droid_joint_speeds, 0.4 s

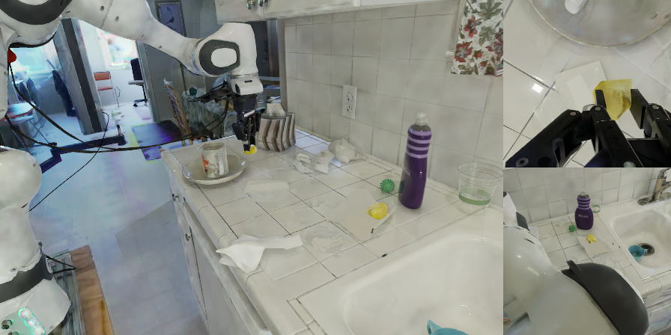R joints 47 24 -42 -103 18 122 60, 630 103 124, 0 -2 -100, 88 48 -1, 30. Camera 165 -685 460, 46 79 -41, 84 -54 -8

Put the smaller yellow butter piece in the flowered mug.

[0.35, -0.20, 0.03, -0.11, -0.17, -0.02, 0.44, 0.66]
